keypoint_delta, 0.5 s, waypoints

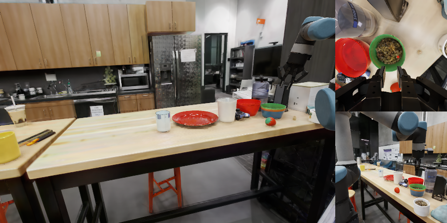R 600 145 839, -19 97 14, 72 24 -65, 22. Camera 327, -2 29 96, 100 6 0

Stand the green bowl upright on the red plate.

R535508469496496511502501506
